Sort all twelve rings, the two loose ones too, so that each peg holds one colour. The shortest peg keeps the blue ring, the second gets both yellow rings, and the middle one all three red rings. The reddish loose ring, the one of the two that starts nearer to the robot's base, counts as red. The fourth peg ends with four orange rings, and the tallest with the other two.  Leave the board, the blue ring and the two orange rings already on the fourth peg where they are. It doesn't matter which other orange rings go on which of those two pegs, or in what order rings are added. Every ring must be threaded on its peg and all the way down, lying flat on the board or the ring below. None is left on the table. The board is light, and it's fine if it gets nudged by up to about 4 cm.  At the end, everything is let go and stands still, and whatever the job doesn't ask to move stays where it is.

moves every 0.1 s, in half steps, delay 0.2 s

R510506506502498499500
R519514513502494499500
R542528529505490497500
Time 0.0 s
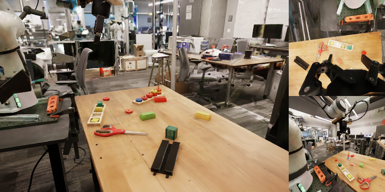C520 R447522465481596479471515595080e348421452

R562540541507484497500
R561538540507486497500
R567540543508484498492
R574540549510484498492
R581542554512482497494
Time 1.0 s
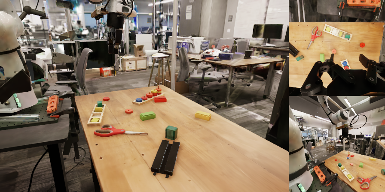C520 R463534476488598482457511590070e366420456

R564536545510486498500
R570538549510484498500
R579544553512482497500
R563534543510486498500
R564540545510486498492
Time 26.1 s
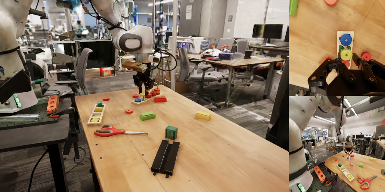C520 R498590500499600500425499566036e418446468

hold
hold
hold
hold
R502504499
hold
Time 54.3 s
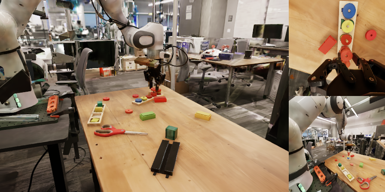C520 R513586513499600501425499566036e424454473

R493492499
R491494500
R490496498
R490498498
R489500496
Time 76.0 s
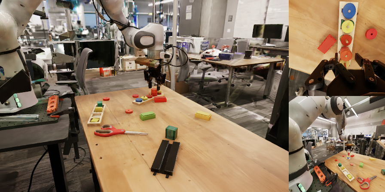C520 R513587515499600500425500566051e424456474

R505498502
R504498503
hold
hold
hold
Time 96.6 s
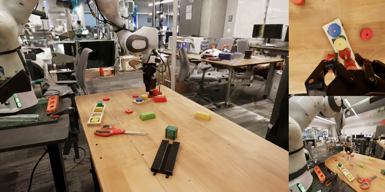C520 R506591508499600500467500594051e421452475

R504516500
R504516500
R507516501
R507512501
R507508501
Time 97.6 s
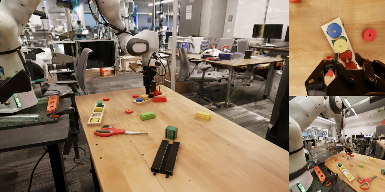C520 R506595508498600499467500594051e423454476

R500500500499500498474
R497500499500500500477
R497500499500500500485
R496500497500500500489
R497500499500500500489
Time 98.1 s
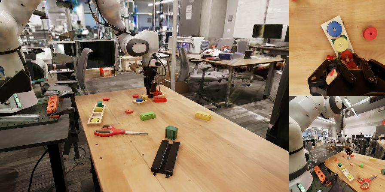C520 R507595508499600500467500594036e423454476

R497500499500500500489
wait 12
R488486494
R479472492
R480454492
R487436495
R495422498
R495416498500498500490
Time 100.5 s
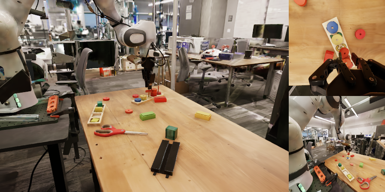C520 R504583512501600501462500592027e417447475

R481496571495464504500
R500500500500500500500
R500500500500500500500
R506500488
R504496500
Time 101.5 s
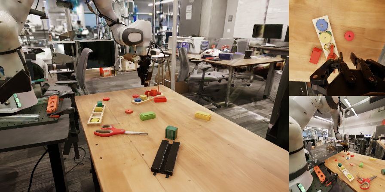C520 R500583520501600501450500587025e415446477

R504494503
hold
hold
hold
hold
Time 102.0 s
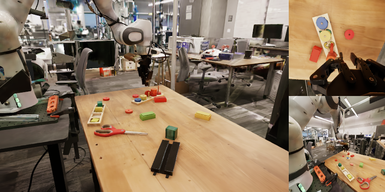C520 R501582521502600501449500586025e415446477

R499500485499502503500
R501500471499504503500
R502502457499506503500
R500502449499508503500
R496502451499506503500
R494502459499506503500
R491500467
R491502471
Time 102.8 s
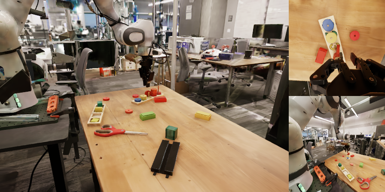C520 R502583515501600501452500588025e416446475

R489502472499504503500
R491502471
R491504476
R491506480
R490504485
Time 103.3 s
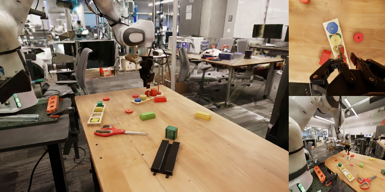C520 R502583511501600500453501588025e416446474

R492504488
R493502490
R493502490
R493502490
R493502490
R493500490
R495500494
R496498497
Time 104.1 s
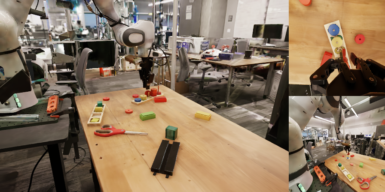C520 R502584510500600500454500589025e416446473

hold
hold
hold
hold
hold
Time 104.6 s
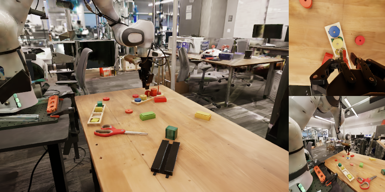C520 R501584509500600500454500589025e416445473

hold
R500506500500502500500
R499512498
R496514497500504500500
R499518498
R499522498
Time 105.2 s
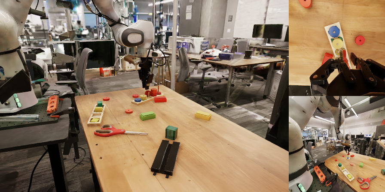C520 R501584509500600500454500589025e416445473

R502520499
R504524500
R505528502
R507528501
R507530501
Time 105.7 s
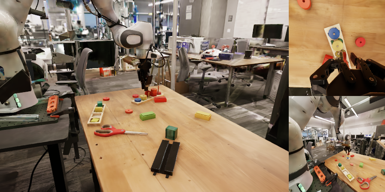C520 R500586508500600500455500589025e416445473

R508530503
R508526503
R508520503
R511516504
R511514504
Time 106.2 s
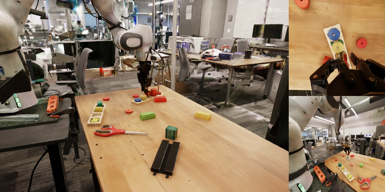C520 R499588508500600500455500589025e417447473

R511512504
R511512504500504500476
R511512504500504500476
R509510505500504500478
R508506503500502500487
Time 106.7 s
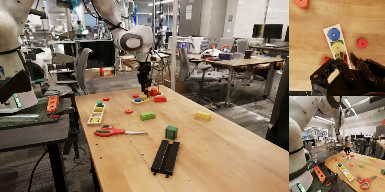C520 R500589508500600500455500589018e417447473

R504504503498502501492
R501504502498500501492
R500500500500500500492
R500500500
hold
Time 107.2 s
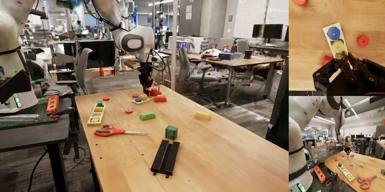C520 R501590509501600501456500590009e418448474

hold
R495488503
R490478507
R483464515492500497492
R475452523486500493492
R471450532472498487492
R467450533461498483492
R464460535456500481492
R464468532454500482492
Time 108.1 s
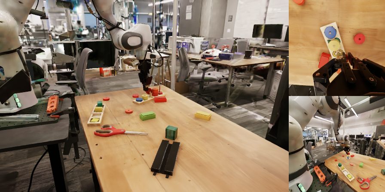C520 R501587513505600494456508590009e415448479

R471474527451502481492
R481478525451502481492
R491486524450502479492
R497496526449502478492
R502510523449500478492
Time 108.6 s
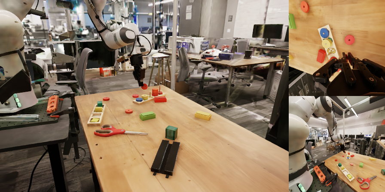C520 R494584523517593467459537583009e406448494

R507518519451500477492
R512514507463500482492
R517516499469502486492
R519512489474502488492
R517506485477502489492
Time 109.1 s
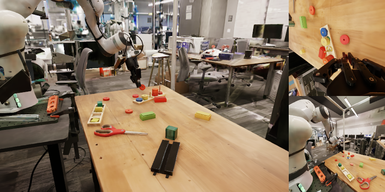C520 R492588529528579445464561571009e402458508

R514500487480502492492
R510498489487500495492
R508496489489500496492
R507492488492500497492
R507494488492502497492
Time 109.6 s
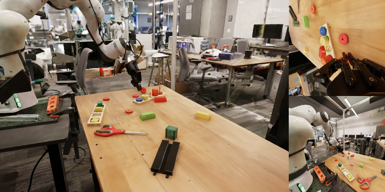C520 R493592529531573439467568565009e402465513

R506498488492502497492
R504496489492502497492
R503492488493500499492
R503492488
R503492488
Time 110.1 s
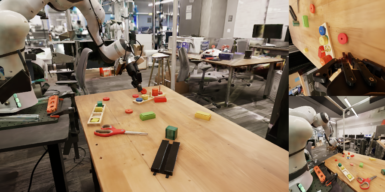C520 R494594529531572438468569565009e402466514

R503492488
R503492488
R501492488
R501492493
R500494496
R502494499
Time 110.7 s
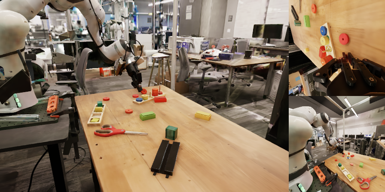C520 R494594528532571437468571563009e402467514

R500496500
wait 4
R496500502
R496502502
R496502502502502499516
R498502501502500499516
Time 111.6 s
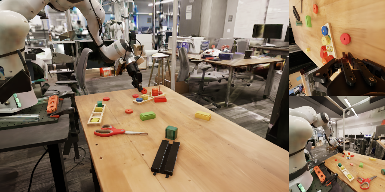C520 R494593528532570436468571562009e403467514

R500500500500500500515
R499500498500500500507
hold
hold
hold
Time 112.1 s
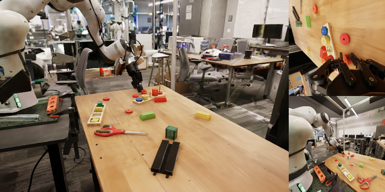C520 R494593528532570436469571563025e403467514

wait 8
R492500506
R486498513
R480496518
R476494520
R470472516504498503500
R463452511504498505500
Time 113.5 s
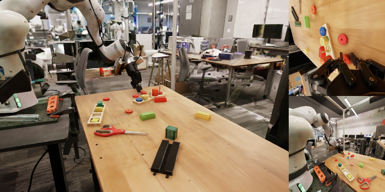C520 R492594530531571437468571563024e402466514

R447426492517492512500
R431408475527486520500
R416422458533482527509
R405442445536480529509
R406464443535482528507
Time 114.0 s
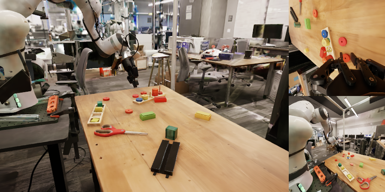C520 R486585531530576443464565567025e399456509

R404484444534482526509
R404494446534484526509
R411498452534484524507
R411498452534484524508
R412496451535484523508
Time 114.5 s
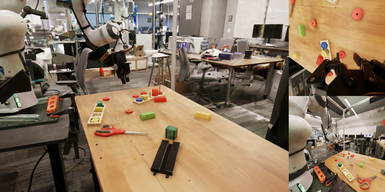C520 R471580521523589460448546572042e394438492

R419494455534486521506
R420498454534486521500
R427504457534486519500
R435508460531488518500
R456504472526490512500
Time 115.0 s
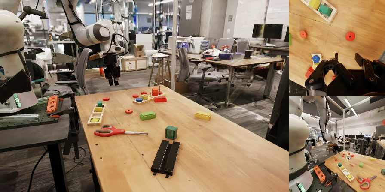C520 R455581512511597479437524574050e390430479

R474512482522492509500
R487518491520492506500
R496524495518494505500
R502526495515494504500
R507526497512496503500
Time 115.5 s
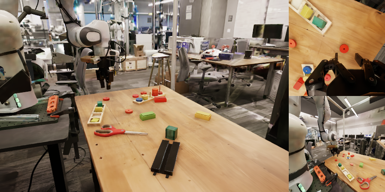C520 R446584507502600492431508572050e388427473

R510526498512498501500
R513526500509498500500
R516528501508500498500
R519528502506500499500
R519526502506500499500
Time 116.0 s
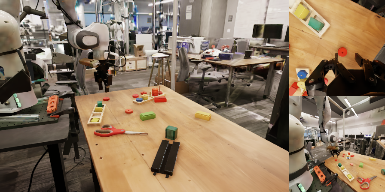C520 R443587506499600497429502570050e391428472

R521520503505500497500
R522514505505502497500
R524510504505502496500
R524508504505502496500
R524508504505502496500
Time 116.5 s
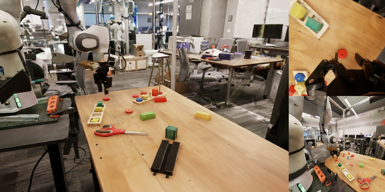C520 R443590505498600498428500570050e393429473

R521510501
R515508499
R511506499
R506502499
hold
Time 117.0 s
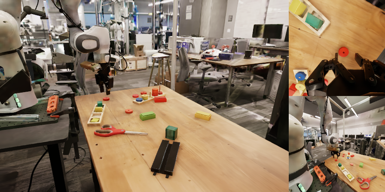C520 R445591506500600500429500570050e395430473

hold
hold
hold
hold
hold
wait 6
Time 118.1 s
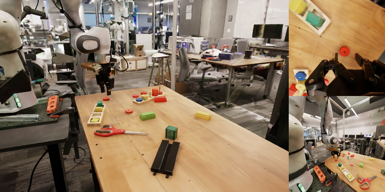C520 R446591506500600500429500570050e395431474

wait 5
R496500497
R496500497
hold
hold
hold
hold
R500510500
R502520499
R502526499
R503532501
R504536503
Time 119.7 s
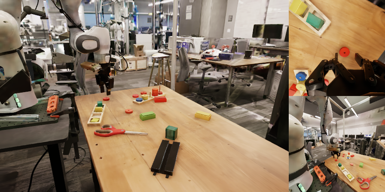C520 R445591505500600499429500570050e395431474

R504538505
R506532504
R507532506
R510532506
R511530508
